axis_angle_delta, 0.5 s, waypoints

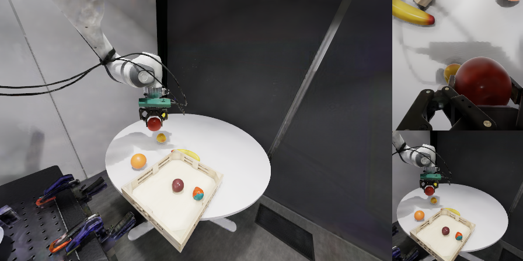R 588 107 143, 2 3 -100, -78 62 1, 70. Camera 194 -424 476, 74 48 -47, 58 -80 11

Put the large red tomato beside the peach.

position: 6.2 9.2 -7.6; rotation: -0.89 0.28 -0.37 2.0; gripper: 3.1
